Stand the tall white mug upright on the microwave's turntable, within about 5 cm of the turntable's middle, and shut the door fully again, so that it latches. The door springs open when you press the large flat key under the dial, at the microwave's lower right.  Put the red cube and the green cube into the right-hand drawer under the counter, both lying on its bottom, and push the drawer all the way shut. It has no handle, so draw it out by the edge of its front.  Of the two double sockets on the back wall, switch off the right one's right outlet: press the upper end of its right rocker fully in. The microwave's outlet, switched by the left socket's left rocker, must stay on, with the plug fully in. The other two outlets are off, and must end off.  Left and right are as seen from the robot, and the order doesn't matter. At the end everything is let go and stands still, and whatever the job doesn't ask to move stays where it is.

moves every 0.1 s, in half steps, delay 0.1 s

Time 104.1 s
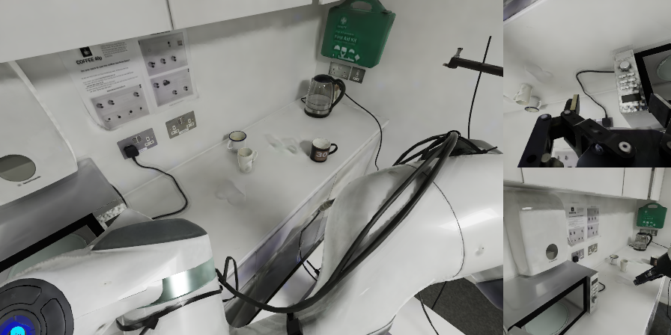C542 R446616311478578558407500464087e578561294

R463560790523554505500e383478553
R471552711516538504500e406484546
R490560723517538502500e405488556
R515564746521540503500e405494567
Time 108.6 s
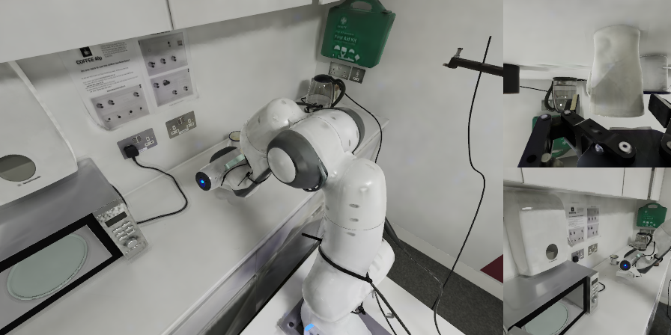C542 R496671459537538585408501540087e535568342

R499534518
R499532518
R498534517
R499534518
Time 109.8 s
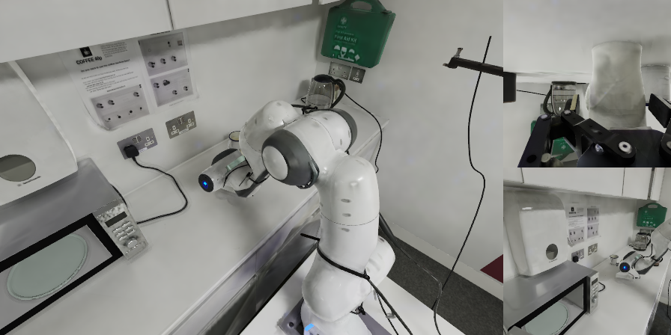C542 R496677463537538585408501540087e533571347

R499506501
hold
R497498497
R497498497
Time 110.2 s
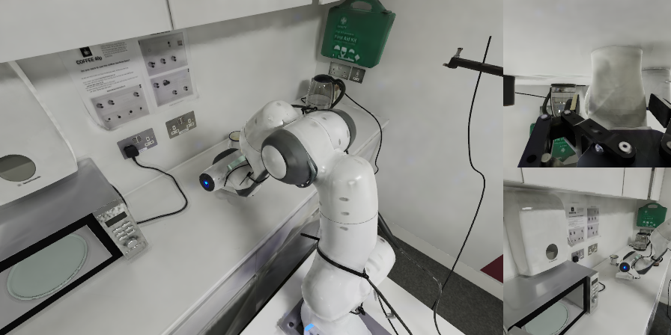C542 R496678464536539584408500539087e533571348

hold
hold
R503498500
R503498500
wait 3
R501498499500500500460
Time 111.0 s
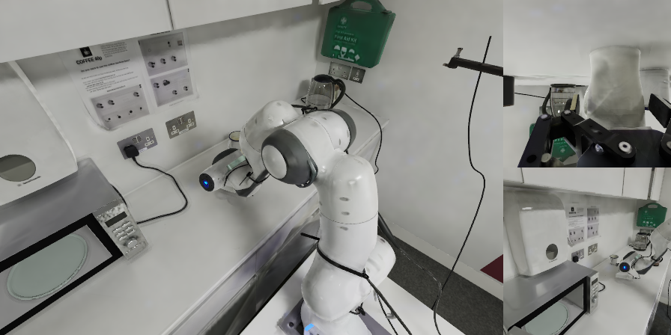C542 R496678463536539584408500539087e533571348

R501498499500500500460
R501498499500500500460
R501498499500500500460
R501498499500500500460
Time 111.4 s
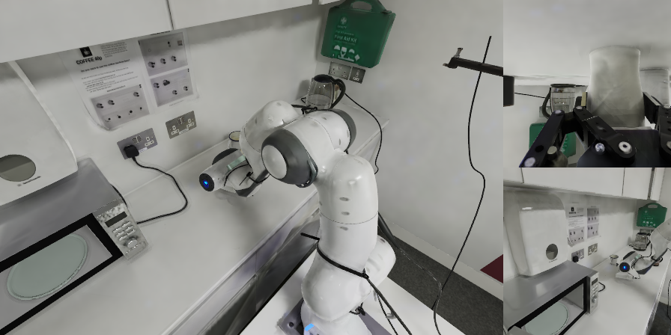C542 R496678463536539584408500539067e533571348

R501498499500500500460
R501498499500500500460
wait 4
R501474499
R501448499
R501410499
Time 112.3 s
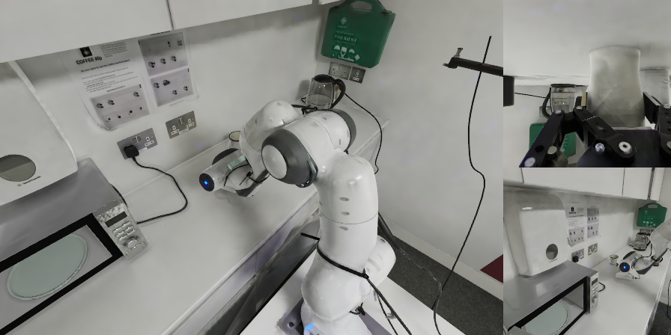C542 R496678464536539585408500539067e534571347

R501380496
R499364477
R496360458
R498400458
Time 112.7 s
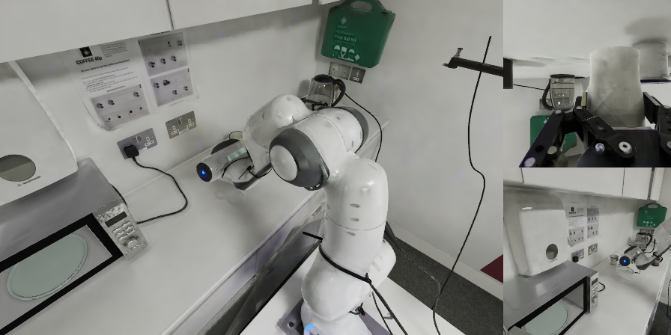C542 R495663464536538585408499540067e537567342

R501442463
R507478474
R508498486494502497490
R505504491494502497490
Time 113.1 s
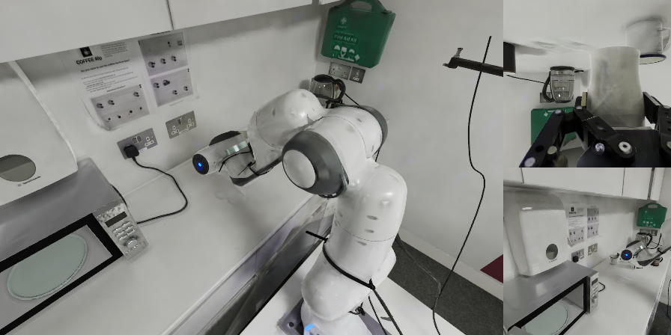C542 R494652461535538586408498539067e542563335

R504500493
R501498496
R500494497
R499494499
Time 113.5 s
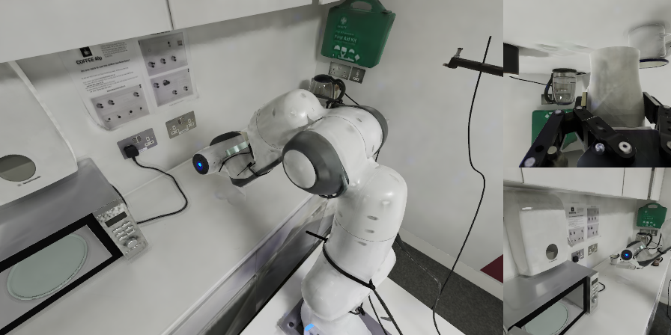C542 R495654459536539584408500540067e542563335

R499492499
R497494500
hold
hold
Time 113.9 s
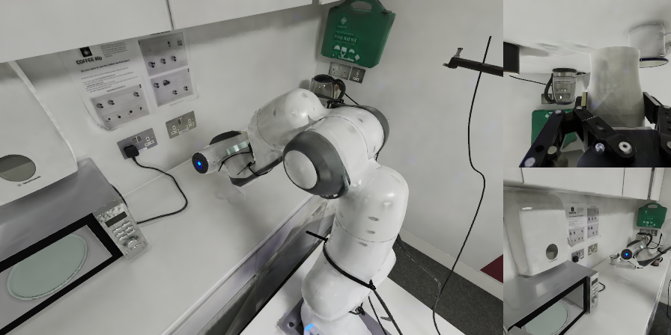C542 R495653459536540584408500540067e542563334

hold
hold
hold
hold
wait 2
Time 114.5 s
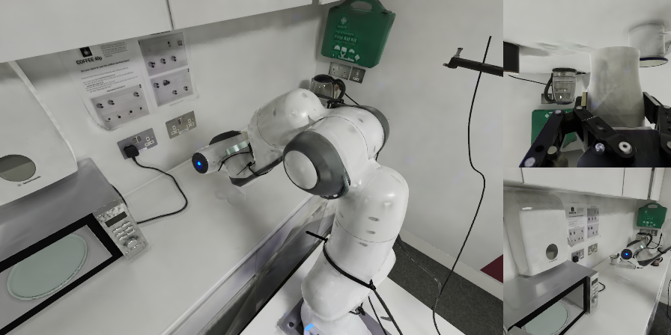C542 R495653459536539584408500540067e542563334

hold
R485502475500496500490
R471502449500494500490
R459502424500490500490
R455498407500490500490
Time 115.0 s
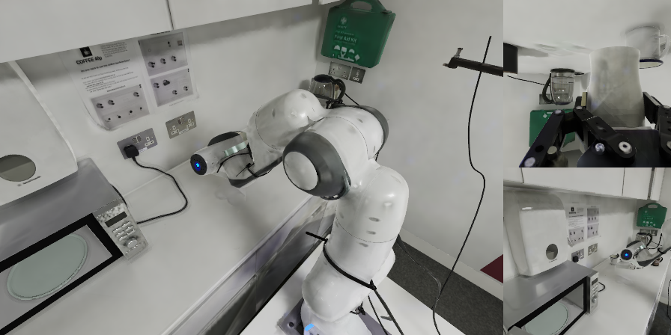C542 R492653457535540585407500538067e542563333

R459492400503490500490
R476490423504494501490
R479490423504494501490
R479492423503494503490
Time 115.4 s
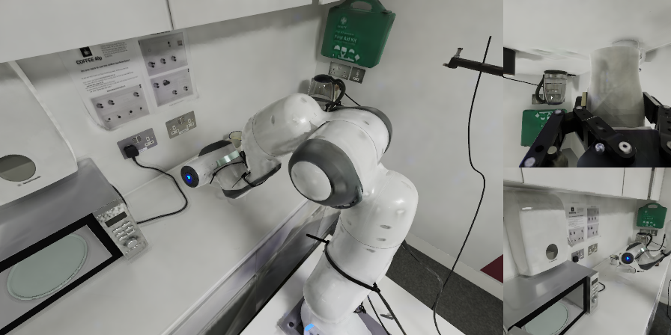C542 R484654445530540587405502532067e542561328

R471494413503494503490
R477494424504496504490
R474492422506494503490
R473492420506494503490
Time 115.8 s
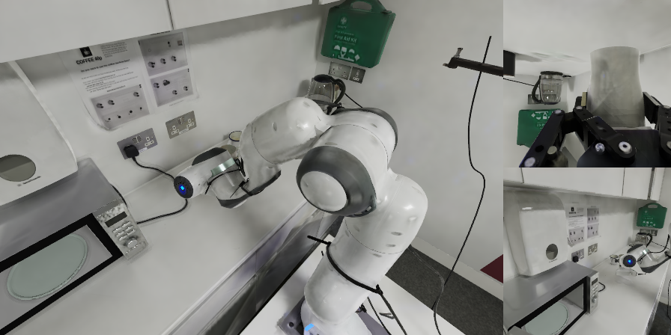C542 R479654435526541587404502528067e544560323

R468494413504494504490
R476492426504496504490
R474492425504494504490
R473490423504494504490
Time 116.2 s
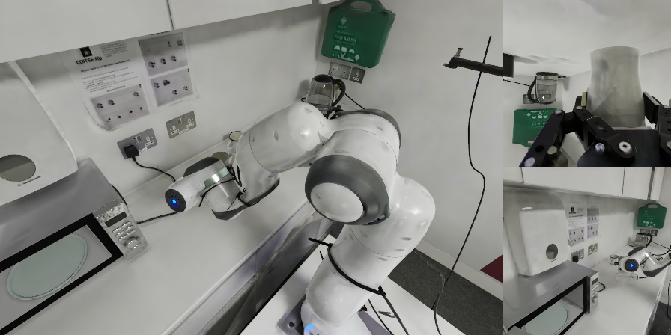C542 R473654424522541588403502524067e545559319

R468492416504492504490
R476490429504494504490
R475490427506494503490
R472490425506494503490
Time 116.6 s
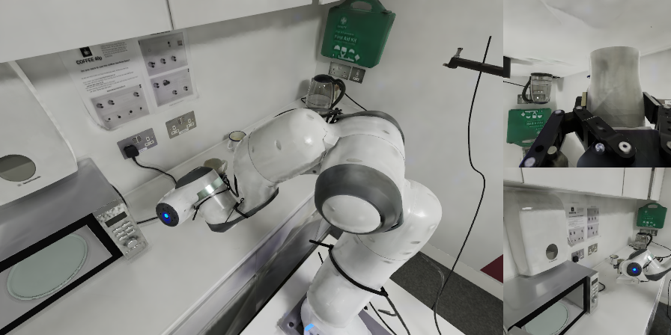C542 R467654413518541589402502519067e545559316

R466492416504494504490
R475492430504496504490
R473492429504494504490
R472490428506494505490
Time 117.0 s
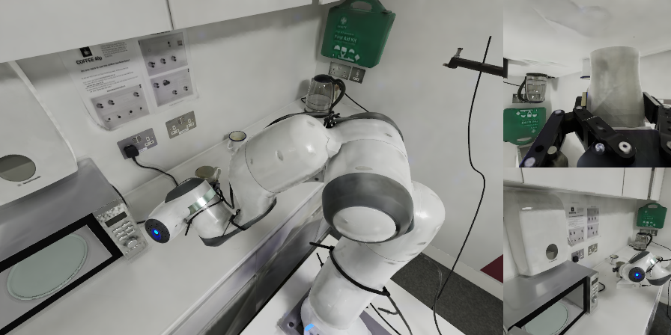C542 R462653403515541590401502515067e546559314

R466492419506492505490
R473492432506494505490
R472490430504494504490
R470490429504494504490
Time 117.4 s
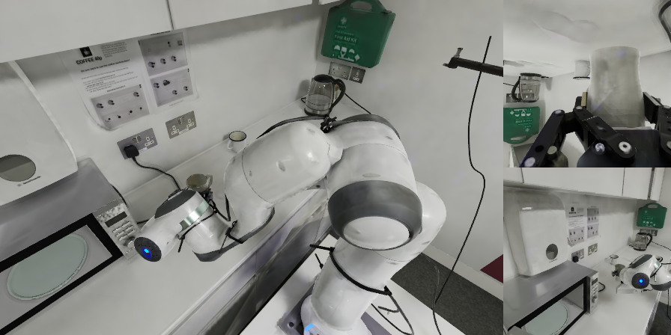C542 R456653393510541591401502511067e545559311

R464490421504494504490
R468490435503496506490
R462488432503494506490
R458490431503494506490
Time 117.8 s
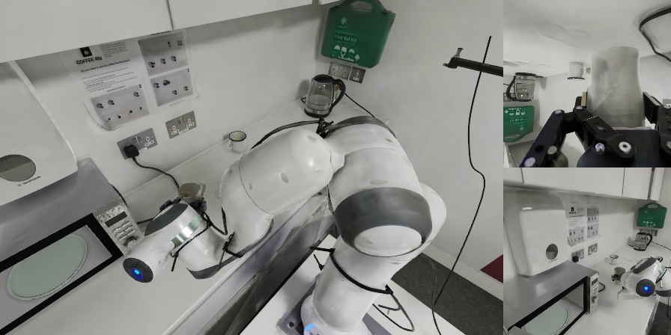C542 R451653381506540591400502506067e545559309

R453492424503494506490
R461494436503496506490
R456498432503496506490
R452502431502496504490
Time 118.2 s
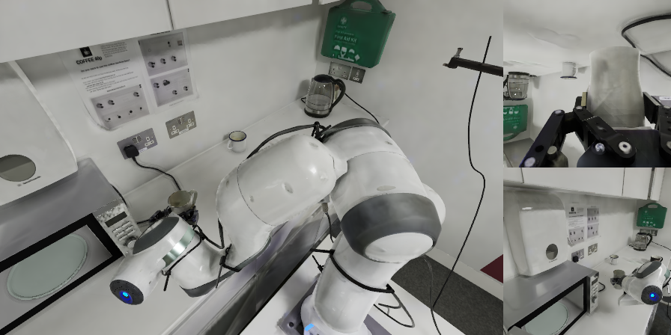C542 R446652370501540592400502501067e545559308

R446504423502494504490
R454504435500496506490
R451506433500494506490
R446504431500494506490
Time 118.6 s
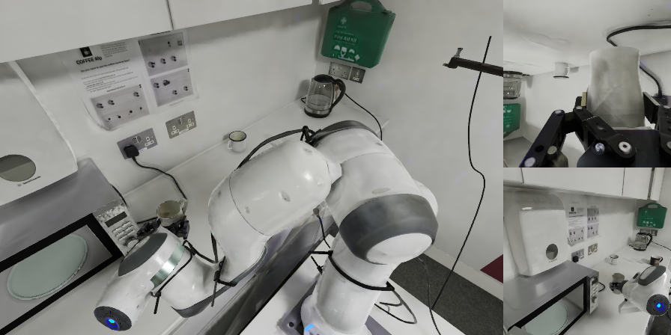C542 R441652361497539592400502496067e542560308

R440504423500492506490
R449504437500494506490
R445506436499492504490
R439508436499488504490
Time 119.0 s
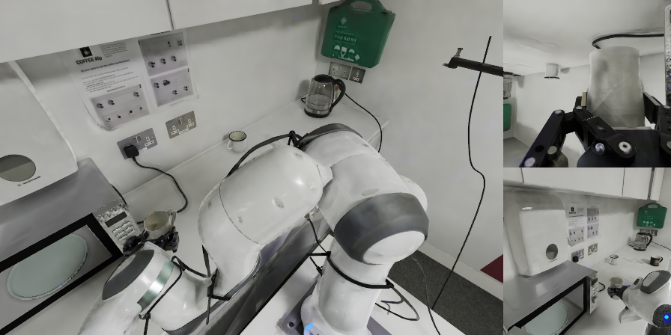C542 R434652350492540591401502490067e539561308

R432506429500484506490
R441504443502486504490
R435504443504484504490
R428504442504480504490
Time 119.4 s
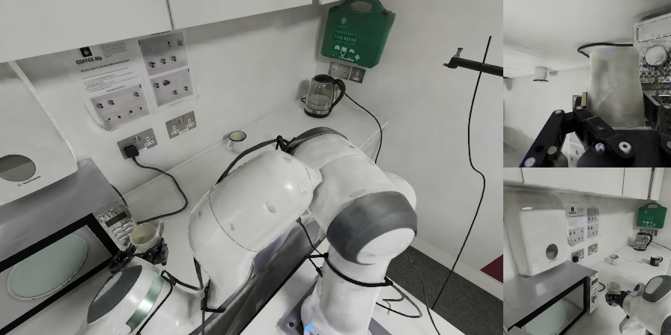C542 R428653340485541590402501483067e535562308

R418504435503476506490
R430504446502480504490
R426506445502476504490
R420508442500472503490
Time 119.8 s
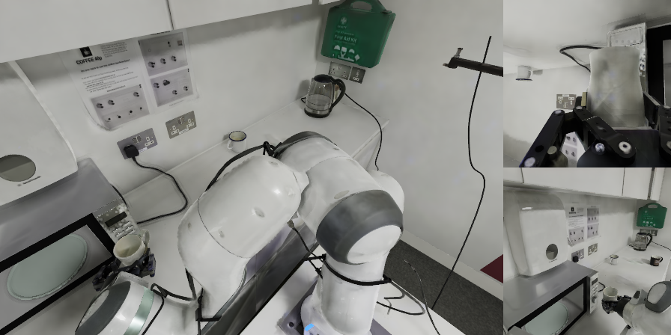C542 R420653332476540588404501473067e531563308

R410510436500468503490
R423510448499472501490
R419510447499470501490
R414512445499466501490
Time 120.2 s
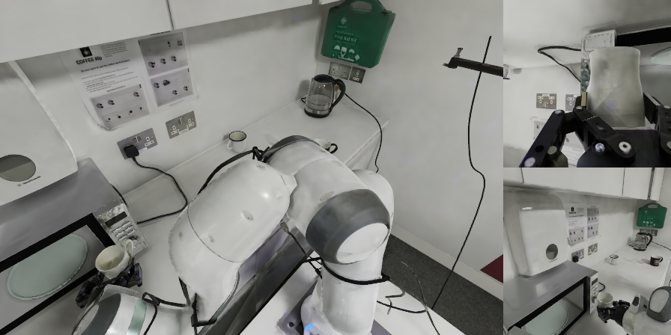C542 R412654324465539585407501462067e528564309

R408512440497462503490
R404514433497460503490
R402514432499460501490
R402514432499460501490
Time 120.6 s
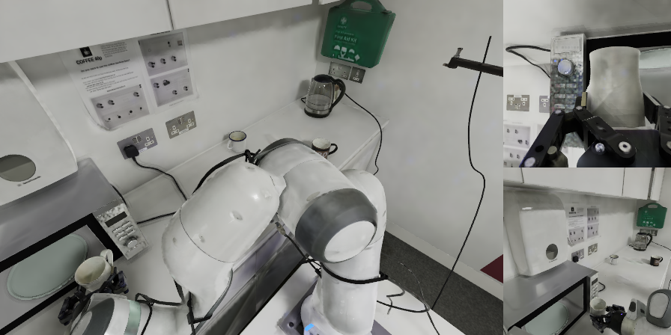C542 R401656316450539578416501446067e524566310

R397516443497462500490
R396518456496464502490
R401516471496468502490
R414516484496474502490
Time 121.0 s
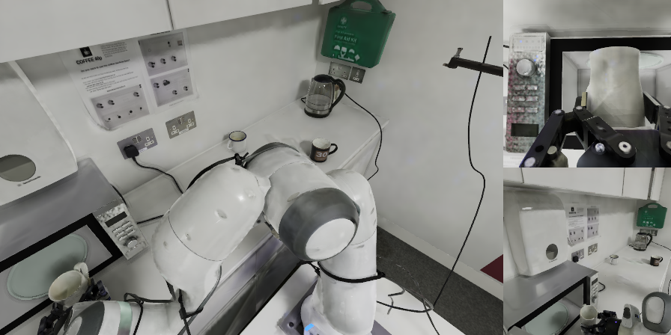C542 R389657308437539568427501432067e519569311

R428514499497480500490
R441512508497486500490
R448508512496488502490
R455506513496490502490
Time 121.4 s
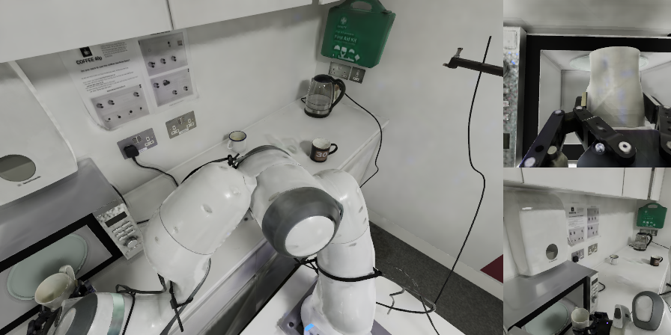C542 R382658307432539563432502426067e515571313

R459506512496492502490
R462506511496492502490
R464506510496492502490
R464506510496492502490
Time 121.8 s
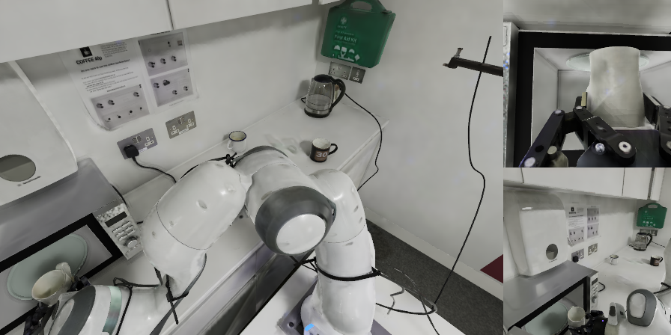C542 R378659310431539561434502425067e513573315

R468506508497492503490
R473506505497494503490
R479506502497494503490
R482506499496494502490
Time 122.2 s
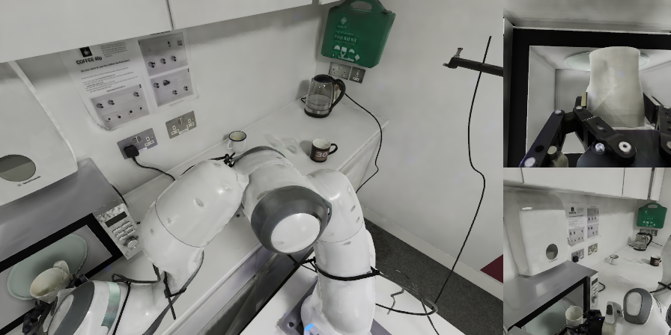C542 R376659311431539560435502424067e512573316

R482504499496494502490
R482502499496494502490
R485502502
R490504502
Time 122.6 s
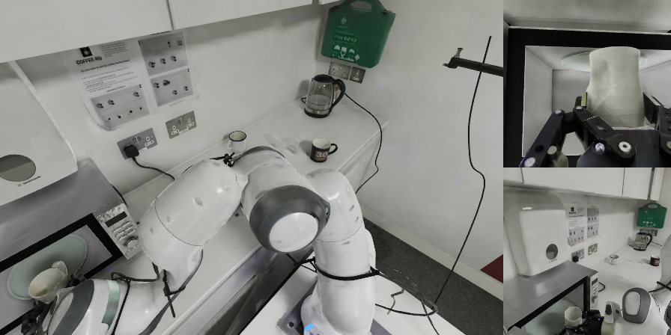C542 R374659311429539559436501423067e512574316

R494504500
R498502496
R501500496
R503498494
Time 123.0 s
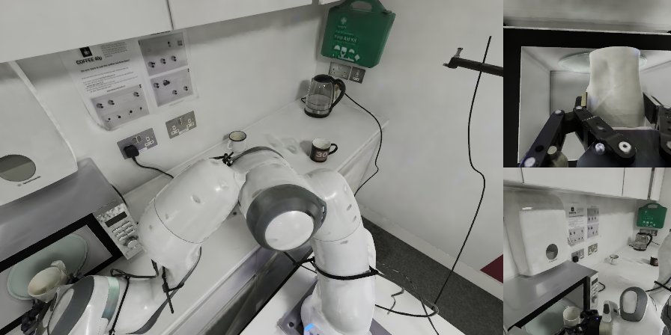C542 R373660312429540558437500422067e511574317

R503498497
hold
R503498503
R503498503
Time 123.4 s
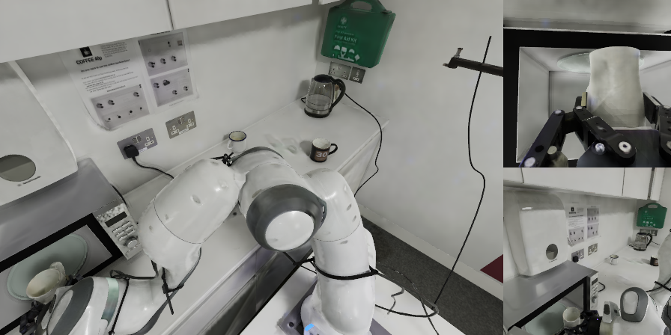C542 R373660310428540557437500422067e511574317

R503498503
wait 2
R482500519
R463500537
R441500555
R425506564
R427512555
R422514555
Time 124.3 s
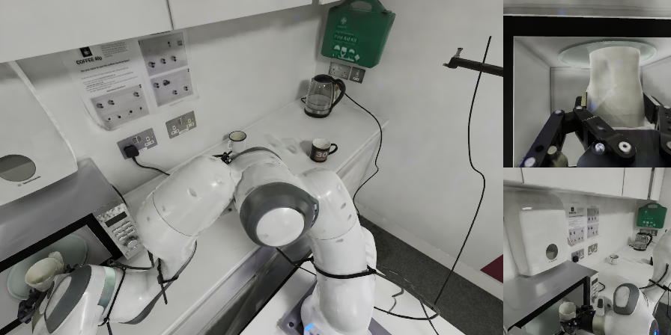C542 R367658318429538559436498423067e509577320

R419514553
R425512545
R428512542503496497490
R435514538503496497490
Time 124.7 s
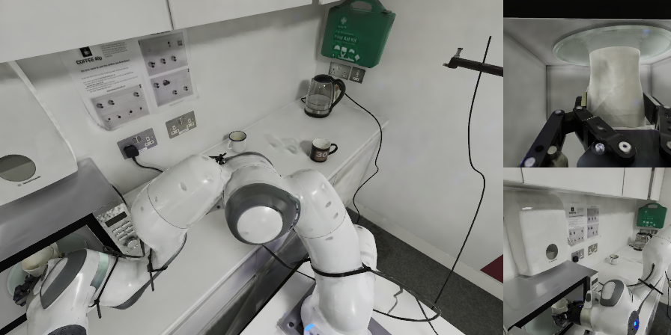C542 R358659327429539559435498424067e504582324

R440514532504496496490
R454512520503496494490
R461516516503496494490
R467518513504494496490
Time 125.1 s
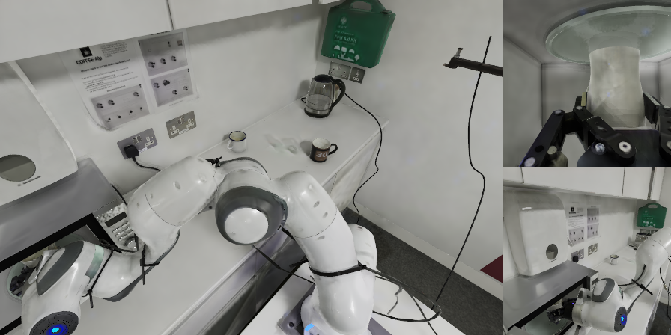C542 R352659332429539559435498424067e500587326

R473518508504494496490
R476520508504496496490
R478522507504496496490
R479520505504496496490
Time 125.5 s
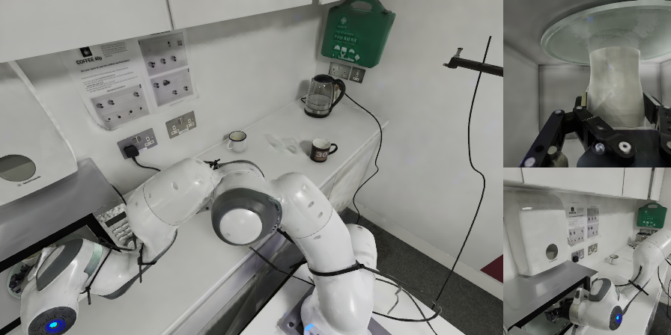C542 R350661334429539559435498424067e498589327

R480522504504494496490
R479522502504494496490
R480522504504494496490
R482518502504496496490
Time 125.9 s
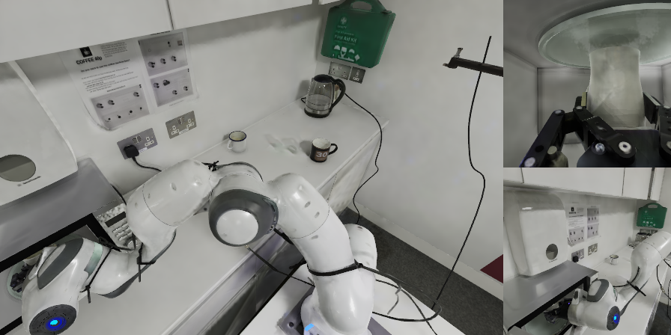C542 R348663335429539559435497424067e497591327

R484514499506496497490
R487510496506496497490
R488508495506496497490
R491508495506496497490
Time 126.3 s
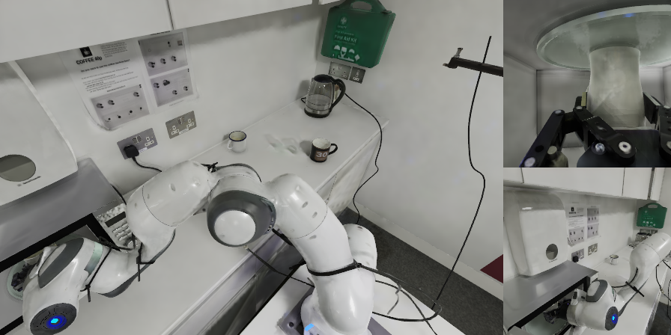C542 R347664336429540559435497424067e496592328

R491508495506496497490
R491508495504496496490
R493506496
R496502499
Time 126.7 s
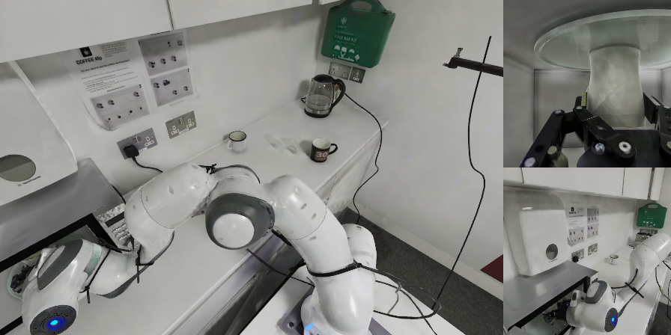C542 R346664335429539559436500423067e495593327

hold
hold
R503502503
R504502501
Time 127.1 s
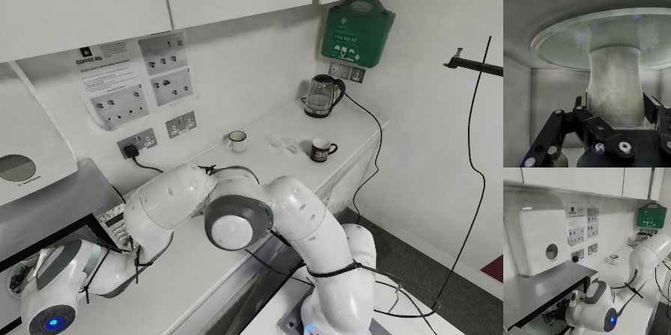C542 R346664335429539558437500422067e495593327

R503502500
R503502500
R503502500
R503502500
R503502500
R503502500500500500520
R503502500500500500520
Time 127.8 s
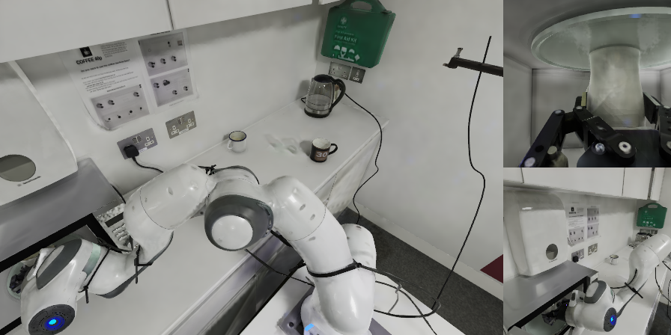C542 R346665335429539558437500423067e495593327

R503502500500500500520
R503502500500500500513
hold
hold
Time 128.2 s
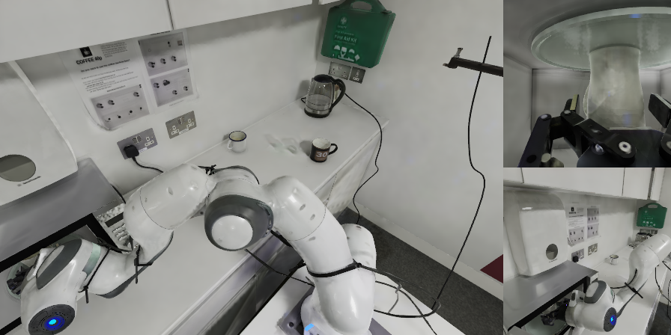C542 R346665335429539558437500423087e495593327

hold
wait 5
R522498485
R538494470
R560488452
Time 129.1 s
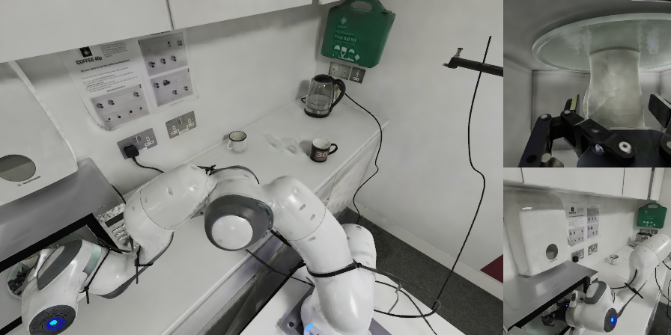C542 R346666334429540558437501422087e495593327

R578478442
R572474452
R580468454502506504500
R583464454502506504500
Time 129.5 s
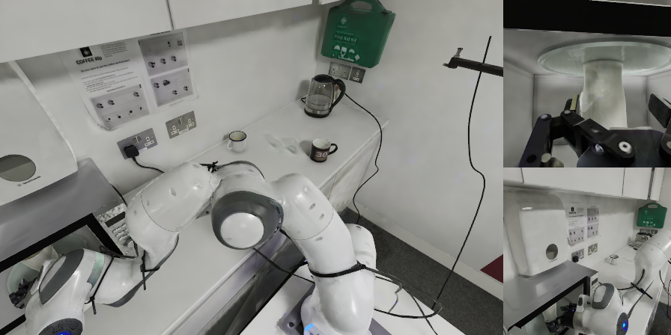C542 R353665326428541556439501421087e499587325

R575466460502506504500
R578458457502506504500
R578452457502506504500
R576448456502506504500
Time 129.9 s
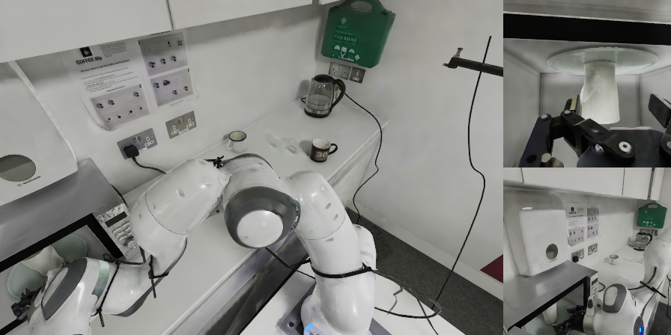C542 R362663319428541556439500421087e505581322

R562454468503506506500
R554458474503506506500
R547464478503506506500
R543468480502506504500
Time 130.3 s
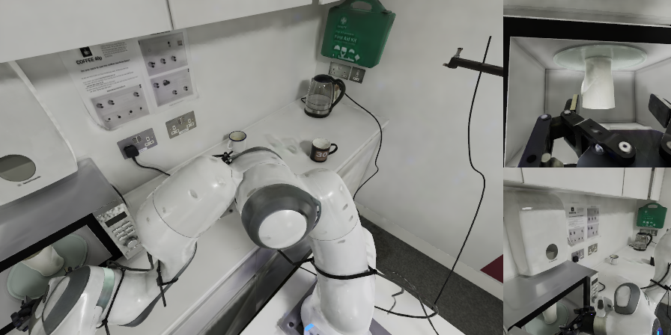C542 R369658313428541556439501421087e510575318

R537468480502506504500
R533468482500506506500
R529470483500506506500
R526472486500506506500
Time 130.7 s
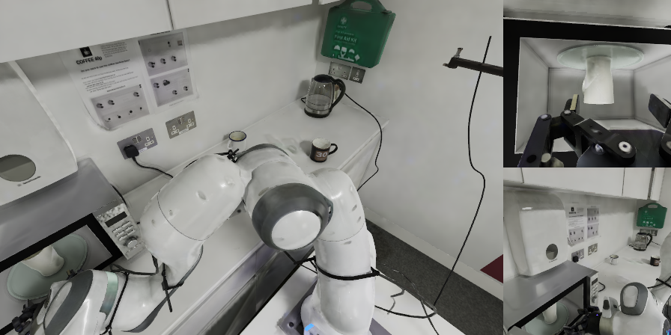C542 R373656311428541556439501421087e513573317

R526474486500506506500
R524474486500506506500
R522474488502504504500
R517476491502504504500
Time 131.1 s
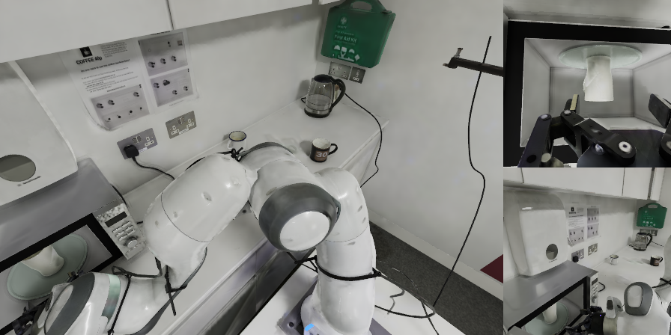C542 R376655309429541556438501421087e516571316

R514478494502504504500
R510480495502504504500
R507482495500504506500
R507482495500504506500
